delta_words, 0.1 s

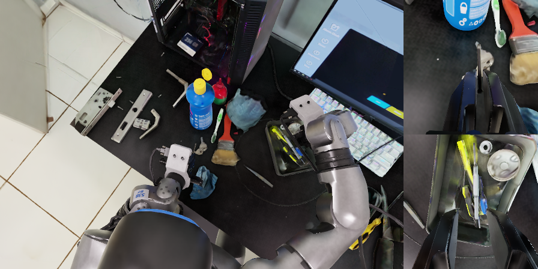R 237 654 157, -12 99 8, 90 7 42, 25. L -43 699 125, 32 64 70, 94 -12 -32, 5. Camera 753, -2 97 25, 100 2 0

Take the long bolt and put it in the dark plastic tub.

R left 20 up 9 near 14 tipaway 7 cw 8 tipleft 14 open 1 L right 45 up 21 tipaway 9 cw 10 tipright 7 close 5
